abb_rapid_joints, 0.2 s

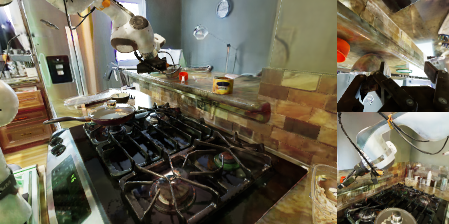R joints -121 -21 143 -107 80 154 -93, 688 337 229, 52 56 -65, -79 61 -10, 74. Camera 177 -539 384, 52 77 -36, 83 -56 -2
MoveAbsJ [-120.8,-20.8,142.6,-106.5,80.1,154.1,-93.1], vmax, fine, tool0;
g_MoveTo 73.8;

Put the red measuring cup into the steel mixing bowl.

MoveAbsJ [-125.7,-24.6,143.1,-100.6,94.2,158.7,-91.4], vmax, fine, tool0;
g_MoveTo 73.6;
